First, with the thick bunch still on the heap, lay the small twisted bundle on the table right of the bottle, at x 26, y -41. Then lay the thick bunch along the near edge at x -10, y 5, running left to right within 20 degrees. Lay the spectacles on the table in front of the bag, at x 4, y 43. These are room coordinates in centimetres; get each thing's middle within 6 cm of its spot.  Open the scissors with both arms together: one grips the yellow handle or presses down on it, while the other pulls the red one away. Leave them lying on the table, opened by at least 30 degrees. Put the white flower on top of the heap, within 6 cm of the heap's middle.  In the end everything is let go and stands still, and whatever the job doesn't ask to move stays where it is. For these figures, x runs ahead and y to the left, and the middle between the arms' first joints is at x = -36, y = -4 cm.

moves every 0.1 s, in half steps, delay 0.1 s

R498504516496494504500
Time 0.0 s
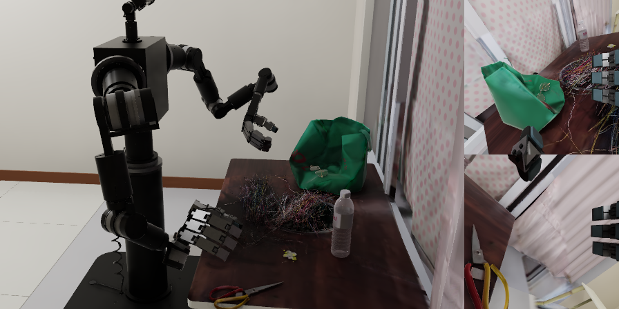C520 R500677576592538488512502599114e414674590 L543675802593536490489500401114e482659842

R493506533493488509500
R488510560489480515500
R486514578486472520500
R482518598482464524490
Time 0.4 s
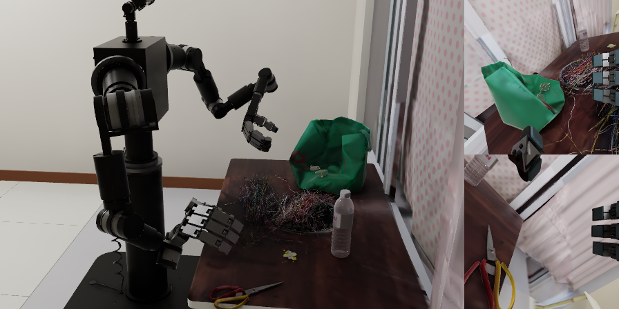C520 R498678588589546497498510600114e410673587 L543675802593536490489500401114e482659842

R479522613479460528490
R478522619479458530496
R478522621479458530495
R478522621479458528500
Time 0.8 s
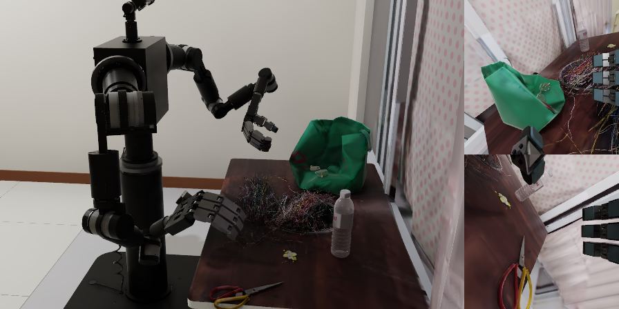C520 R495683609577563512470520593098e403671583 L543675802593536490489500401114e482659842

R478522621479458528495
R478522621477458530491
R478520619477456530500
R478520619479456528496
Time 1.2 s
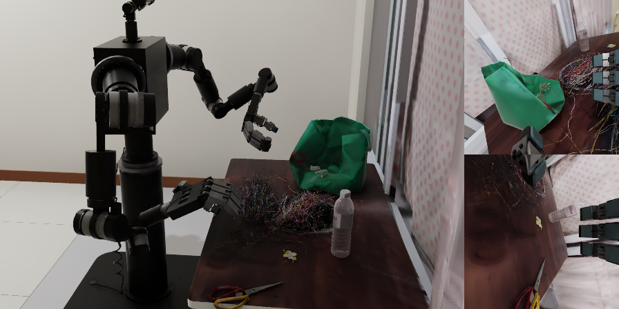C520 R490688638553582522435523572090e399669576 L543675802593536490489500401114e482659842

R478522619479458528500
R478522621479458530496
R478522621479458530495
R478522619479458530494
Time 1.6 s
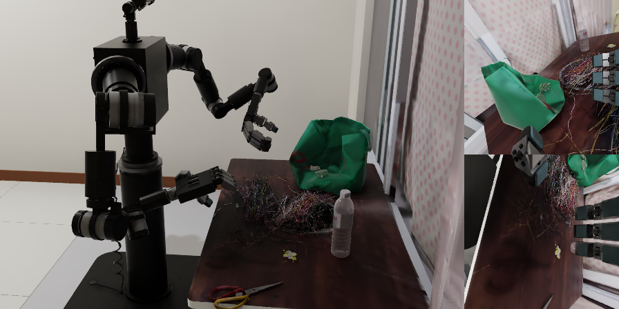C520 R486693664526595519412515545081e399668575 L543675802593536490489500401114e482659842

R478522619479458530490
R480522621481458528500
R478524623483458528500
R478530617483462528500e467502612
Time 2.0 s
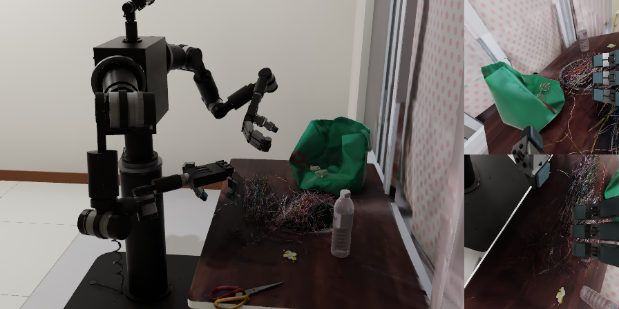C520 R482699689501600507401500514070e398669588 L543675802593536490489500401114e482659842

R477534615485464528500e434478659
R480532597488470525500
R480524582494478521500
R482518558498486516500e472438623
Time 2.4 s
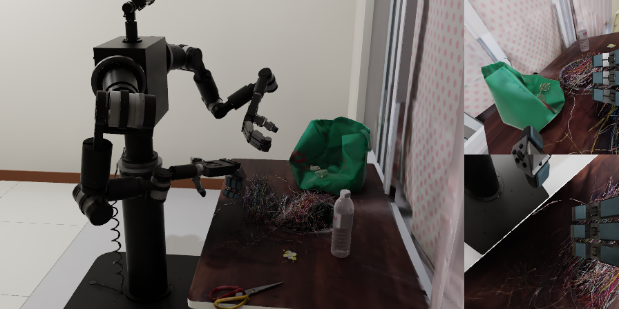C520 R480705707486599495401486495070e388664615 L543675802593536490489500401114e482659842

R489514535495488509500
R499508510494494501500
hold
R498502498
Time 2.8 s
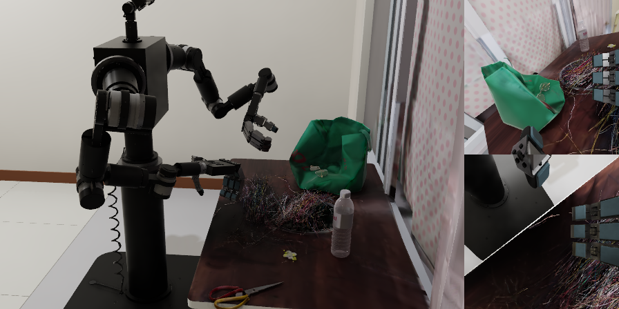C520 R478708714481598492403480489070e385656631 L543675802593536490489500401114e482659842

R500502496
R500504496
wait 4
R491506487
R479514476
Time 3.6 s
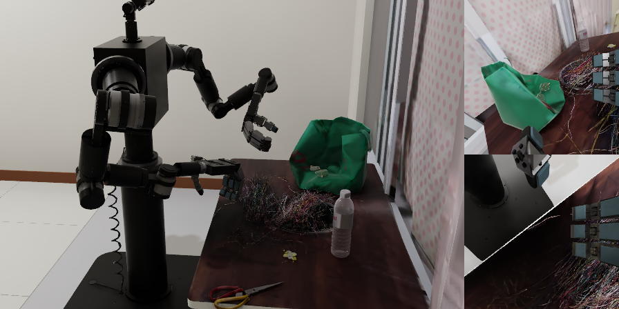C520 R477708714481598492403481488070e385657629 L543675802593536490489500401114e482659842

R466526457
R456532446e499542386
R458532446e515546374
R465530449
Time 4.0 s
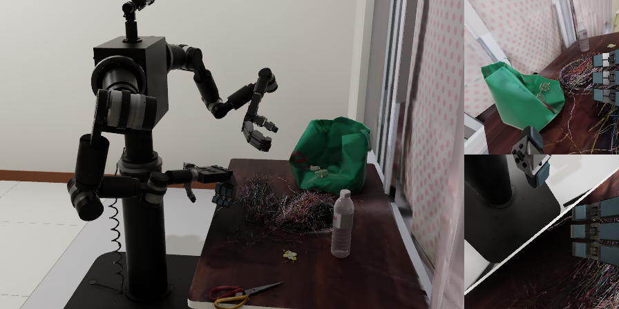C520 R469713705481598492403480488070e384662613 L543675802593536490489500401114e482659842

R477528466
R487532475
R498530484
R501526494
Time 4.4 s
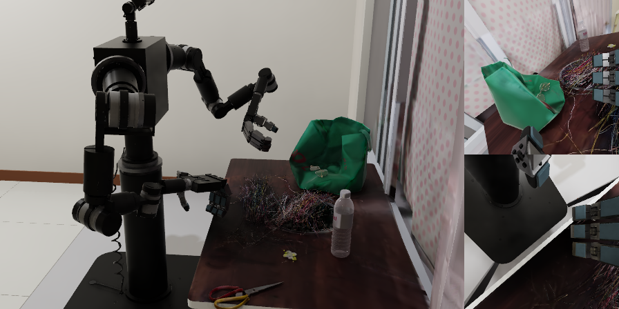C520 R465719699481598492403480488070e395670593 L543675802593536490489500401114e482659842

R504514498
R504504498
hold
hold
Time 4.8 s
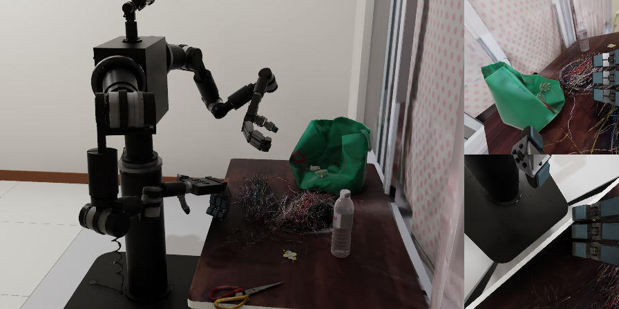C520 R465720699481598492403480488070e399671590 L543675802593536490489500401114e482659842

hold
hold
R500486500
R500470500
R500470518
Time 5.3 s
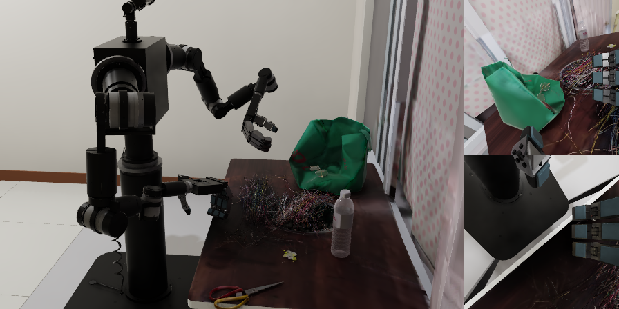C520 R466719698482598490402481489070e396670592 L543675802593536490489500401114e482659842

R499478534
R506488556
R511496573
R513498571
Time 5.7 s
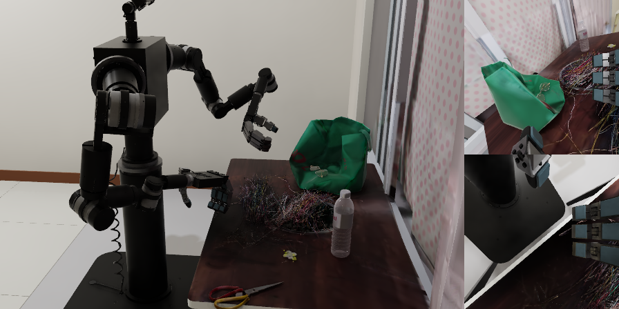C520 R467716709481598491403480488070e391667606 L543675802593536490489500401114e482659842

R512498561
R508512539
R506524523
R507530505
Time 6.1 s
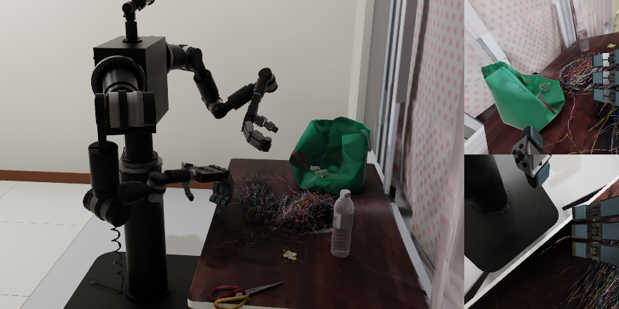C520 R468717718480598492403480488070e398669611 L543675802593536490489500401114e482659842

R506524499
R504514498
R504504498
hold
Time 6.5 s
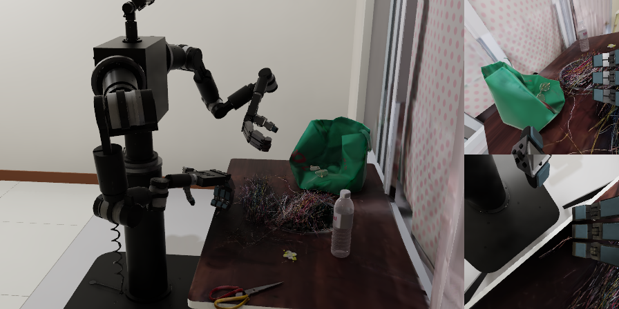C520 R469721719481598492403480488070e405672608 L543675802593536490489500401114e482659842

hold
hold
R498502480500498500500
R496502462500494500500
R496506436500488500500
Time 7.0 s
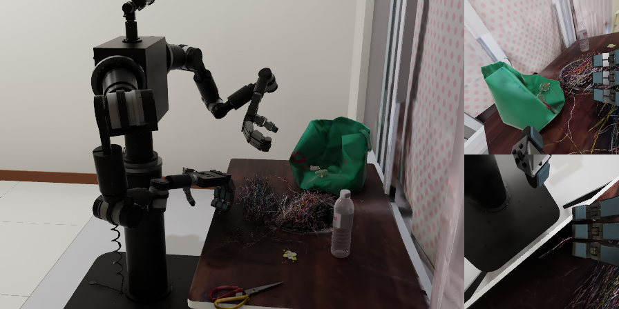C520 R469721716482598492403481487070e404672605 L543675802593536490489500401114e482659842

R492508418500486502500
R491508406498488500500
R491504408500490500500
R491506406500490500500
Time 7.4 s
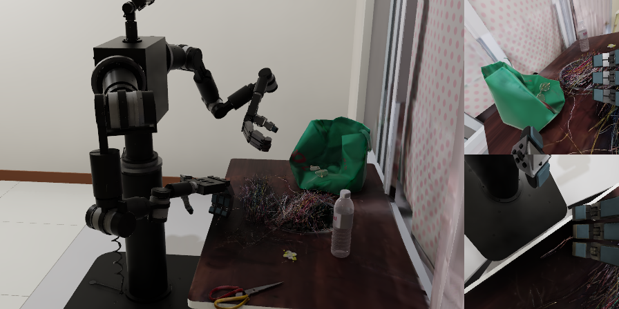C520 R467721697482598491405480477070e406671585 L543675802593536490489500401114e482659842

R494506404498492498500e554482378
R496504404e551472386
R496502404
R500504403498502498500
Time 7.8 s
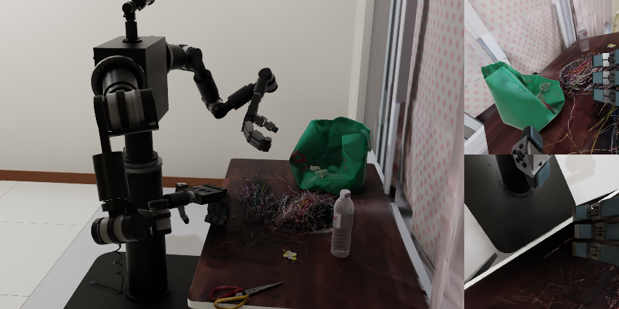C520 R464722678481598491406479474071e416666562 L543675802593536490489500401114e482659842

R504504403498504498500
R507504405498510498500
R511504404496514498500e480452440
R517504412498518498500e465460455
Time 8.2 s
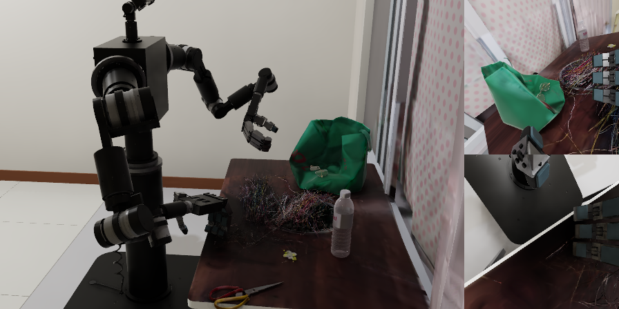C520 R467722659482598491404480482071e420657545 L543675802593536490489500401114e482659842

R518504418498522498500
R516504440498518500500
R512502461500514500500
R506502481500508500500
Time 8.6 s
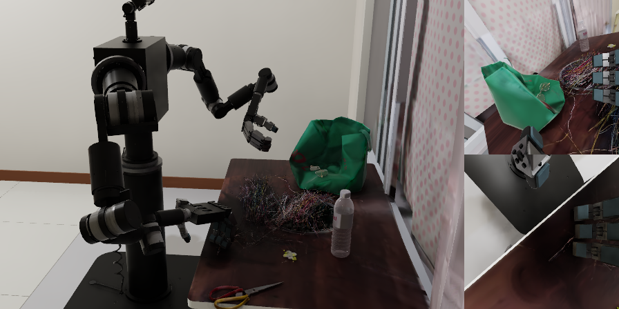C520 R470722647481598494402481494071e415652540 L543675802593536490489500401114e482659842

R501502494
hold
hold
hold
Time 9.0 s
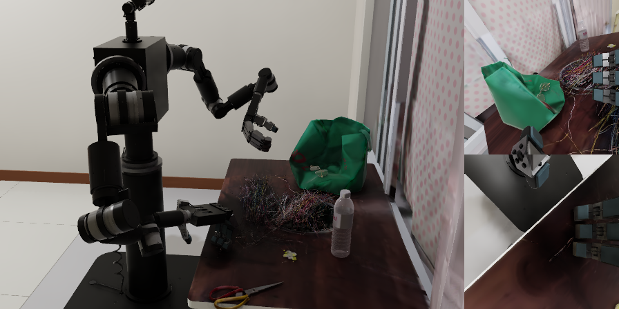C520 R471722645481598494402481496071e414652540 L543675802593536490489500401114e482659842

R504500500500508500500
R510500499500516500500
R520502496500528502500
R528502497500538502500
R536502494500548502500
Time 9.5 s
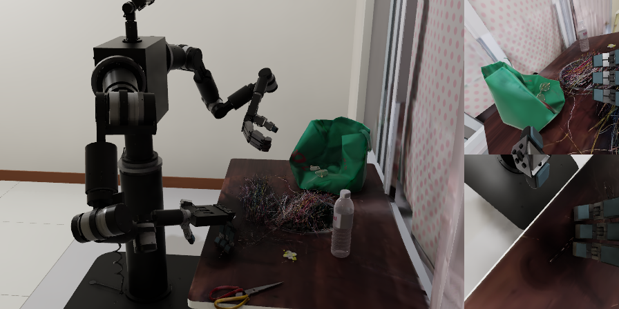C520 R475722644481598496402481511070e407655545 L543675802593536490489500401114e482659842

R541502490502552502500
R552502481502554502500
R563502472502554502500
R567502463502548502500
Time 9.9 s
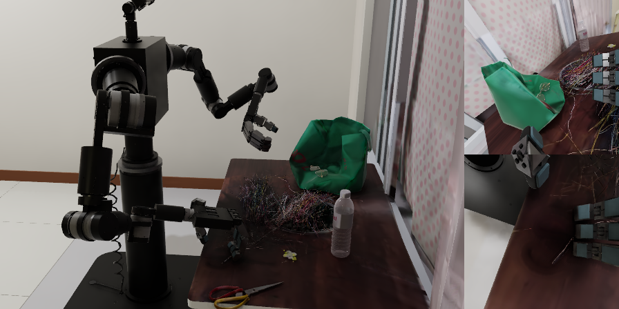C520 R487722640481598505416481551070e397663564 L543675802593536490489500401114e482659842

R568500459500542500500
R570500459500534500500
R572502459500530500500
R574502460502524500500
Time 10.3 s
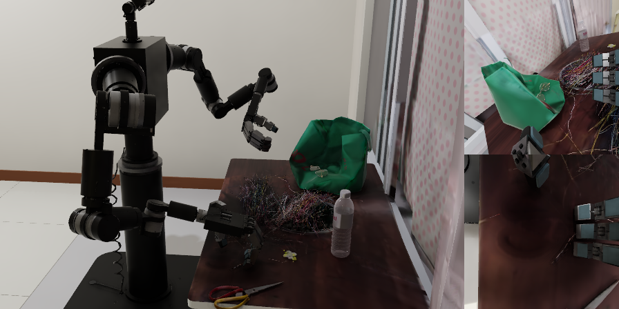C520 R500723632482598509430481569070e398668576 L543675802593536490489500401114e482659842

R575502462500518500500
R577500470500512500500
R580500476500510500500
R581500488502506500500
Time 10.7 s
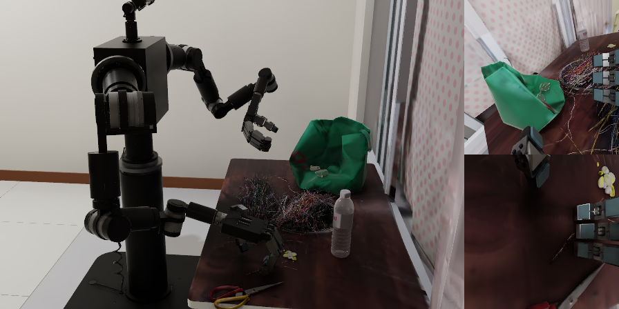C520 R519723623484598511440481578070e408672583 L543675802593536490489500401114e482659842

R584502494502504500500
R584502498
R585500502
R584500500
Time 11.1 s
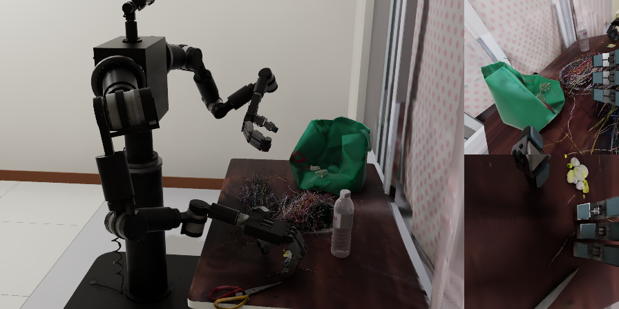C520 R537723622484598511442482579070e421674588 L543675802593536490489500401114e482659842

R584500498
R581498490
R579498484
R559500484
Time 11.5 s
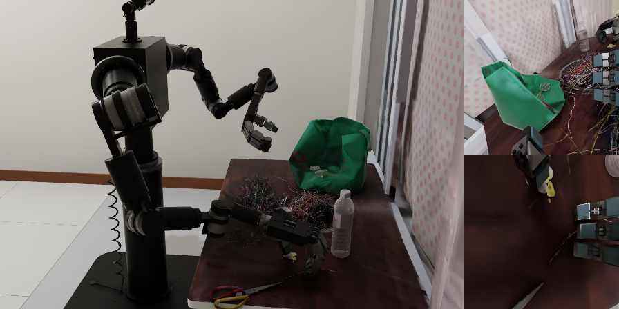C520 R551723621484598512442481579070e433674591 L543675802593536490489500401114e482659842

R539500486
R517500492
R504500500
hold
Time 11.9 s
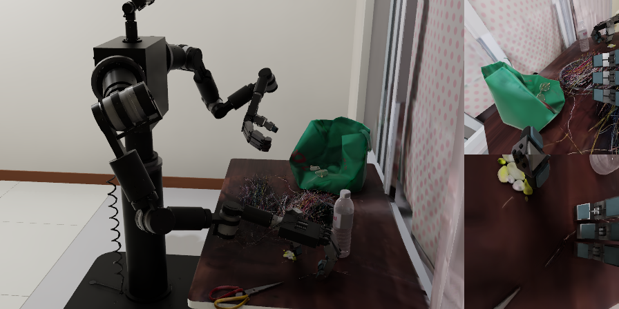C520 R558723619484598513442481579070e439673592 L543675802593536490489500401114e482659842

hold
R498482500 L504502481497494506500
R498462500 L508506463493486511500
R494454505500494496500 L516508434488478517500e496512478
R489454509499488492500 L519512414484470524500e495514468
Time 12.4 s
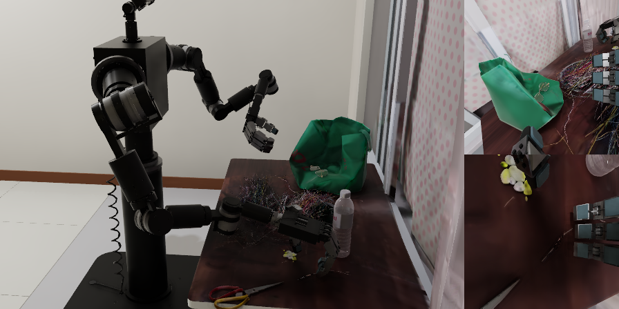C520 R558717619485598511440482578070e437673589 L544676795590543497499495400114e482661836

R480466516496474484496 L523514393481464528486
R476478519492462477500 L528514377477458532486
R468488519483446476496 L529514370475456535496
R466490520479438476495 L529516370475456535493
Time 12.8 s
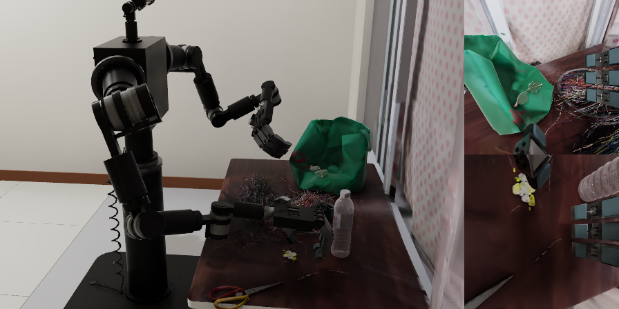C520 R554711623496600507423492564062e434671577 L549679774578562513527485405096e480665823

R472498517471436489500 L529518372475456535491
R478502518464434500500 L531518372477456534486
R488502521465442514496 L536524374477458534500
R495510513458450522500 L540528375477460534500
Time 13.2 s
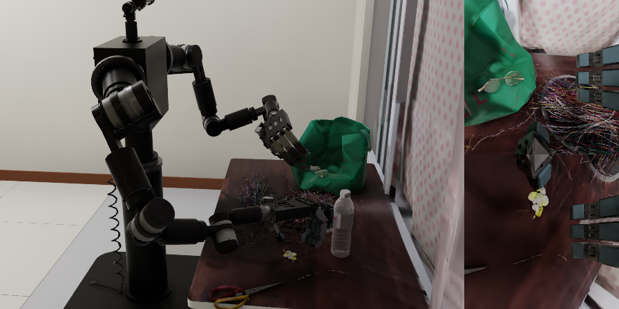C520 R547711629501599488402503521057e442660554 L556684748552582522561482423081e477668800

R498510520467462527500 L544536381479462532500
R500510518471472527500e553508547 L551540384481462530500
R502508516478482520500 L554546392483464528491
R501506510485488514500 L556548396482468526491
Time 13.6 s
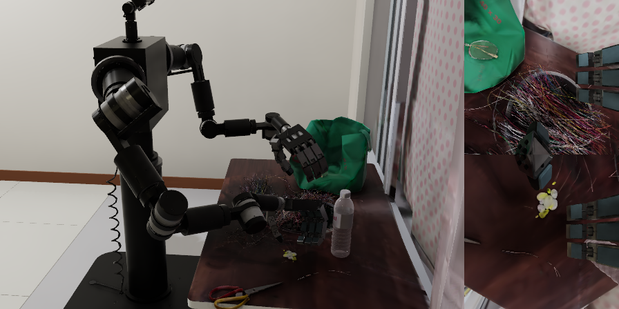C520 R546714633489592463401486496055e454657555 L566692723525595520584489447074e475663780

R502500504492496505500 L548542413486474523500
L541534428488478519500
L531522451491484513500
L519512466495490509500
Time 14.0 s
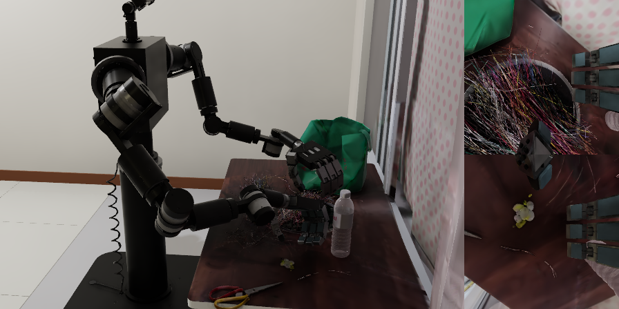C520 R548713633487590458402483494055e458657558 L575701706507599514593499463070e478655768

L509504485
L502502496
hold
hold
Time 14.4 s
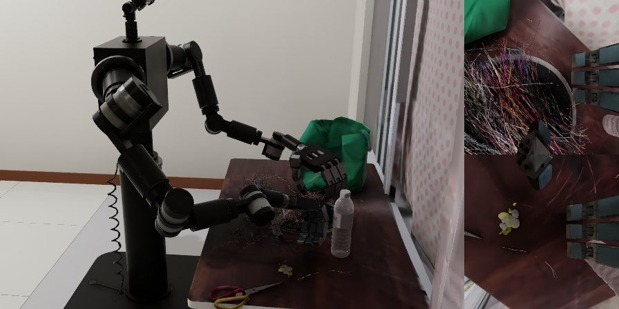C520 R547713633487590458402483494055e458657558 L577703703504599512594500466070e481653766

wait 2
L502514500500504500491
L504530502500508500491
L506544503498508500491
L508552501498506500488
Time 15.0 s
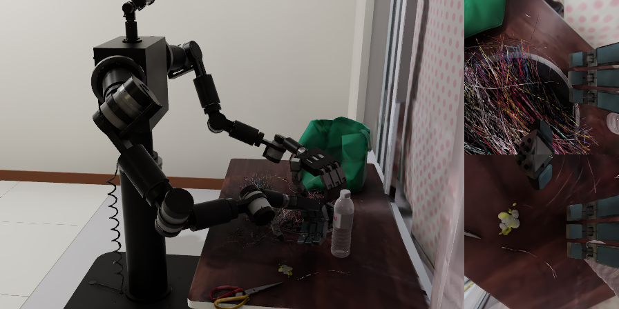C520 R547713633487590458402483494055e458657558 L577708703505599512592500462046e485652768

L504542500
L502526500
L502512502
hold
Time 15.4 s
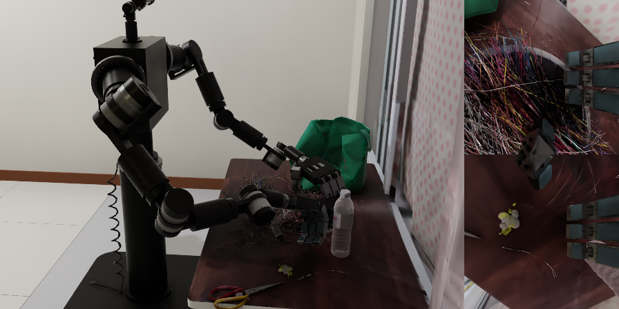C520 R547713633487590458402483494055e458657558 L578715703505599512592500461049e490650771

hold
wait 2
L500504500
L500504500
L500504500
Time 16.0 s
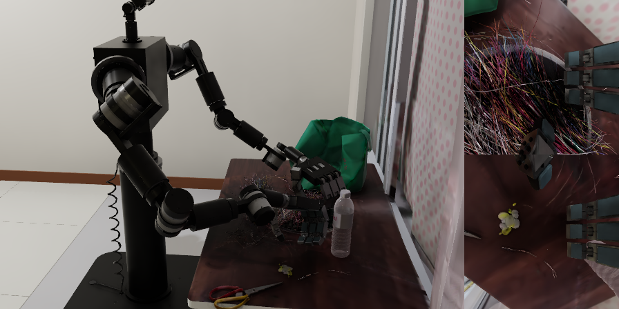C520 R547713633487590458402483494055e458657558 L578715703505599511592500461049e490650771

L500504500
L500506500
L500506500
L500504500
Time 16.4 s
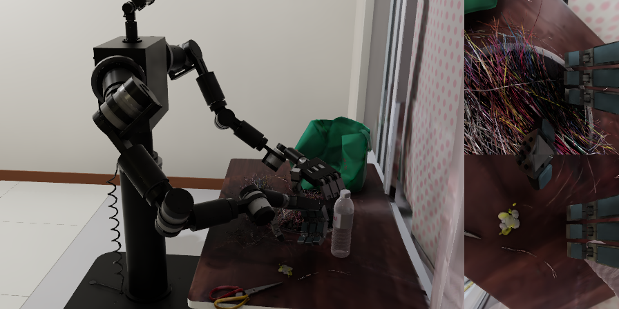C520 R547713633487590458402483494055e458657558 L578717703505599511592500461049e491649771

L500504500
L500504500
L500504500
L500504500
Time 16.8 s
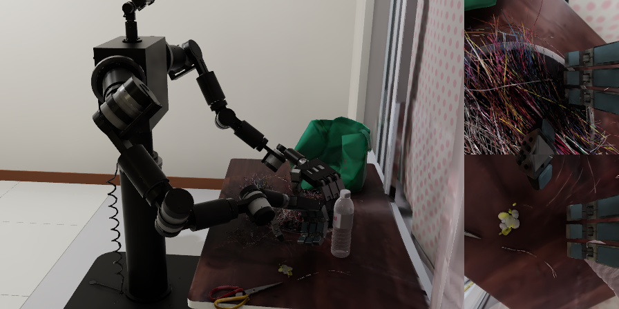C520 R547713633487590458402483494055e458657558 L578717703505599511592500461049e492649771

L500504500
L500504500
L500506500
L500506500
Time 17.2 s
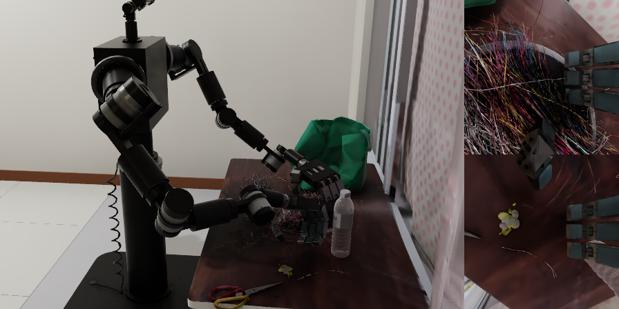C520 R547713633487590458402483494055e458657558 L578719703505599511592500460049e493648772

L500504500
L500500500
hold
hold
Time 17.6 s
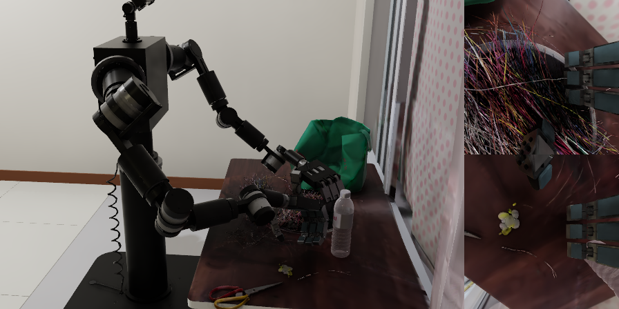C520 R547713633487590458402483494055e458657558 L578718703505599511592500461049e493648772

hold
hold
L500494500
L502488500
L502494500500500500493
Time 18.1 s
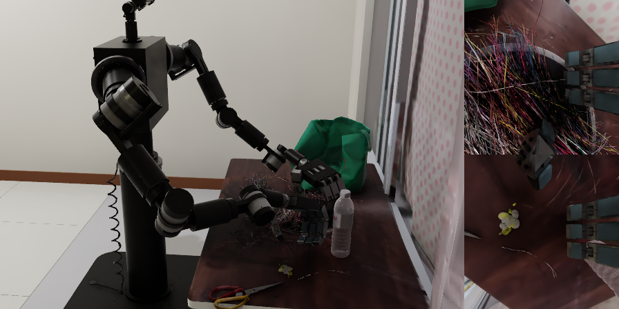C520 R547713633487590458402483494055e458657558 L579718704505599511592500461049e493648772

L498500498500502500493
L498504500500502500496
L500506500500500500493
L500506500500500500495
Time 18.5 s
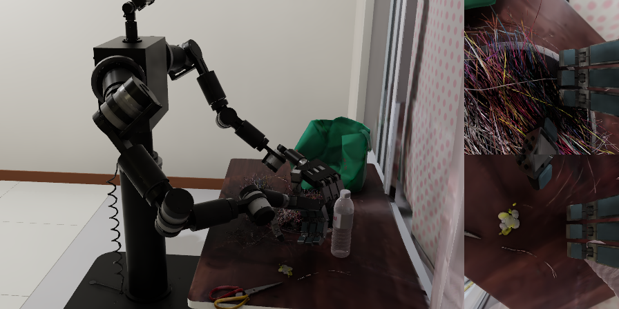C520 R547713633487590458402483494055e458657558 L578718703505599511592500460034e493648772

L500504500500500500493
L500504500500500500495
L500504500500500500492
L500504500500500500492
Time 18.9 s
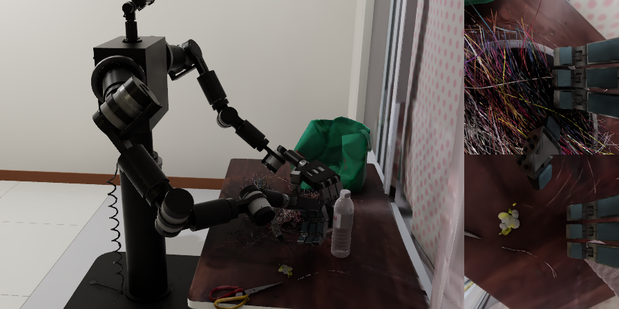C520 R547713633487590458402483494055e458657558 L578719703505599512592500460018e494648772

L500502500500500500491
hold
hold
L498482500
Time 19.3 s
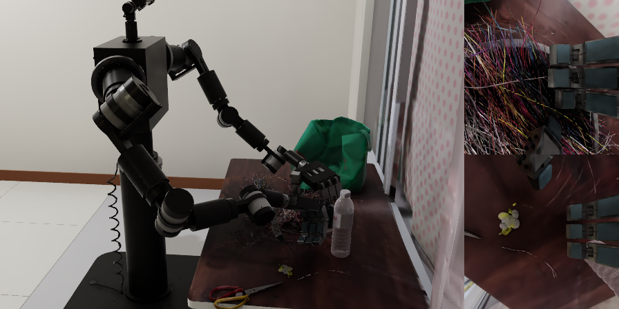C520 R547713633487590458402483494055e458657558 L578720703505599512592500460007e493648772

L494466501
L490454501
L486446499
L490454501
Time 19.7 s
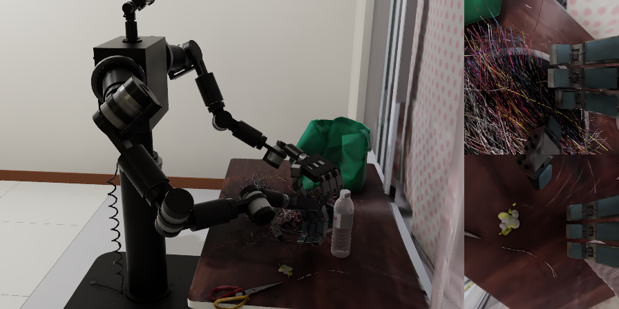C520 R547713633487590458402483494055e458657558 L577711704505599511592500461007e488651770

L492470501
L496486500
hold
hold
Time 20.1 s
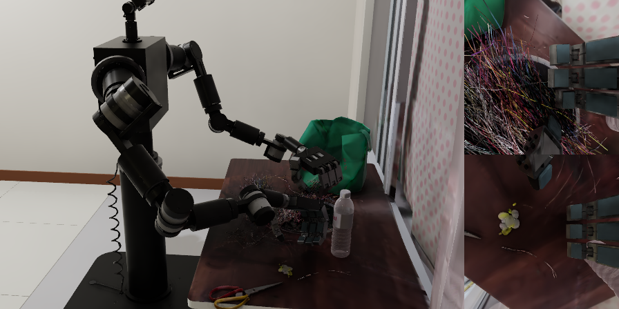C520 R547713633487590458402483494055e458657558 L577705704506599512592499461007e483653769

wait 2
L480500502500496500500
L463500508500494500500
L433506513500492502500
L415504519500488500500
